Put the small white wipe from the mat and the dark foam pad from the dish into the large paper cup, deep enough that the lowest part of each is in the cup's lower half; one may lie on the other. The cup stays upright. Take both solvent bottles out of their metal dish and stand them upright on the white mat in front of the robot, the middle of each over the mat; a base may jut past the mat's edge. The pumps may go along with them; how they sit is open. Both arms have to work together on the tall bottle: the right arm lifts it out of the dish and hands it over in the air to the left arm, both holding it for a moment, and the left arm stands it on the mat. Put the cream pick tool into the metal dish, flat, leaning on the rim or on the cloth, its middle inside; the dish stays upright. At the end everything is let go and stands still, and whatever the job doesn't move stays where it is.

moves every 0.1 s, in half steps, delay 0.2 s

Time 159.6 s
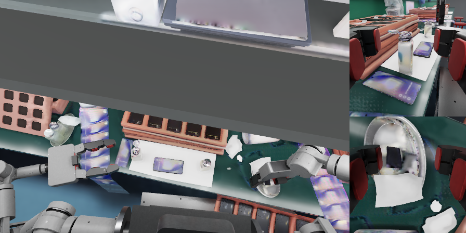C566 R617782288502600491401501489106e641621260 L429758316596513524523505403106e349730230

R511502506506500499500
R511500508506500499500
R509500507
R509500507504500499500
R507500505504500499500e477486493
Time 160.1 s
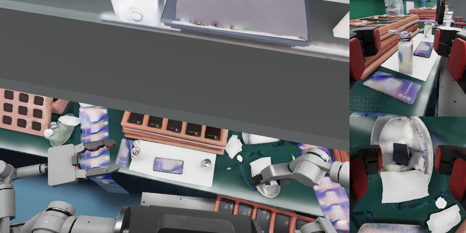C566 R620782290504600496401503489106e639618256 L429758316596513524523505403106e349730230

R507500505504500499500e475486493
R508502503504500499500
R506502503
R502488502
R500476500
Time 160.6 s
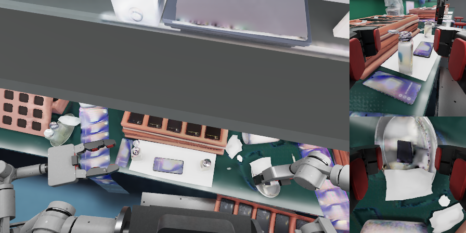C566 R622782291505600500401505489106e636616255 L429758316596513524523505403106e349730230

R500484500
R500496500e493494495
Re490496499
hold
hold
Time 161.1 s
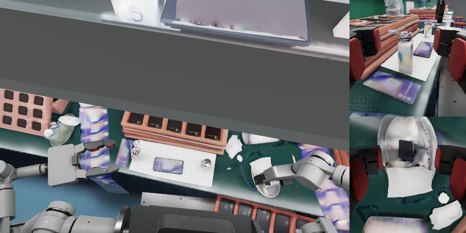C566 R622779291505600500401505489106e636615252 L429758316596513524523505403106e349730230

hold
R502512500502502500475
R504522499502502498475
R506526497500502498507
R502522498500502500496
R500520500500502500483
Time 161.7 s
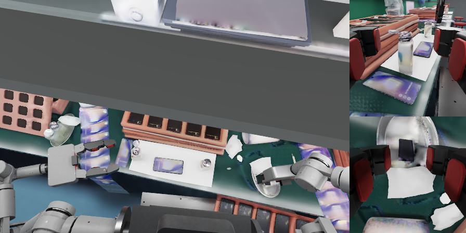C566 R623782291506600501401506490086e634615254 L429758316596513524523505403106e349730230

R500520500500500500508
R500520500
R500518500500500500493e471502518
R500518500500500500509e469502518
R500516500
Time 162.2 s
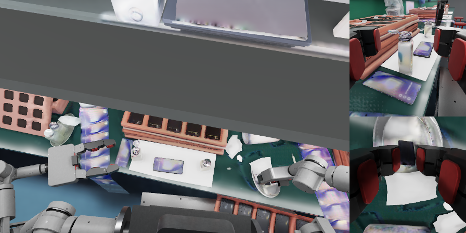C566 R623788291506600501401506491056e630616260 L429758316596513524523505403106e349730230

R500514500500500500493
R500510500
R500508500
R500504500500500500489
R500502500
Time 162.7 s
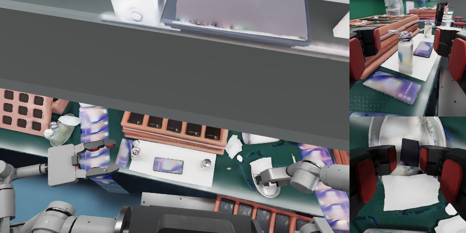C566 R623791291505600501401506491036e626617263 L429758316596513524523505403106e349730230

R500504500500500500507e483498504
R500504500500500500491e481498504
R500502500500500500489
R502502500500500500494
R500500500500500500512
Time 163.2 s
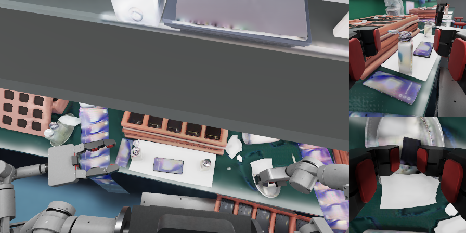C566 R622791291505600501400505492023e623617264 L429758316596513524523505403106e349730230

R500500500
hold
R502502500500500500506
R500502500498500500496
R500502500498498498500
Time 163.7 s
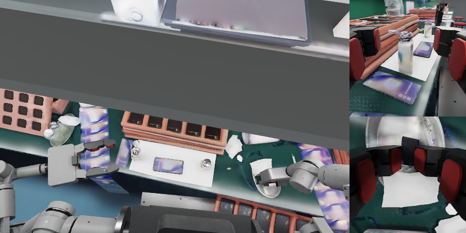C566 R623791291505600502401505491026e623617264 L429758316596513524523505403106e349730230

R500504500
R500504500
R500504500500500500495
R500504500498500500492
hold
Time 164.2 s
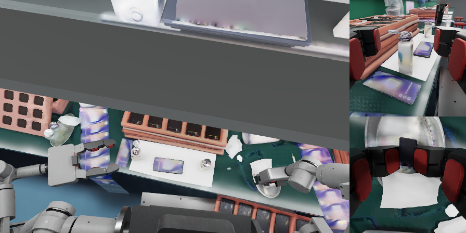C566 R622792291505600501401506490009e622617265 L429758316596513524523505403106e349730230

R502502500e483500504
R500484500e496490483
R500466500
R500448502
R498440500
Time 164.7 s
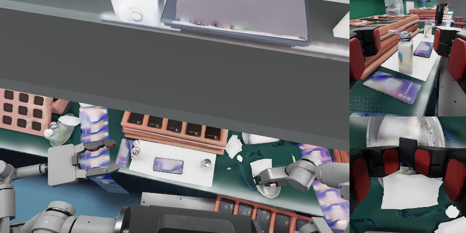C566 R623789291506600500401506490003e623616263 L429758316596513524523505403106e349730230

R498466500
R498492500
hold
hold
R489474537508510499498
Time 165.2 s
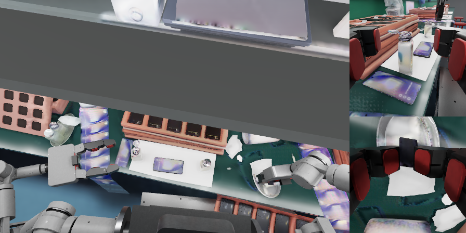C566 R623782291506600500401506490003e627612254 L429758316596513524523505403106e349730230

R478446576514520498498
R474436593516524498498
R474438589516524498498
R474438587517524496498
R474440587517524496498
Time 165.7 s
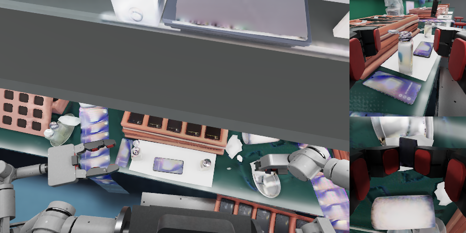C566 R618770309508599510401507507003e622610251 L429758316596513524523505403106e349730230

R482462562510516497498
R490482533506508499498
R491490521504506501498
R493488523504506501498
R493488525504506499498
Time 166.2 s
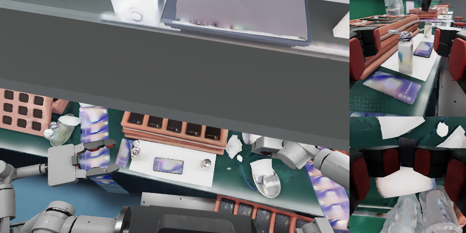C566 R614761323512598518403508521003e613609250 L429758316596513524523505403106e349730230

R493488525504506499498
R491490521504506499498e499504508
R491490523504506499498e503504508
R493490525504506501498
R493492525504506501498
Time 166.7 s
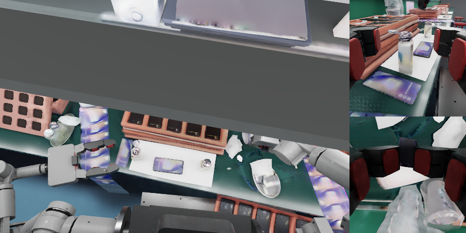C566 R612757330514596522404508527003e611610252 L429758316596513524523505403106e349730230

R491494525504506499498
R491494523502506498498
R493492525504506501498e502506514
R493492525504506501498e506506513
R491492525504506499498
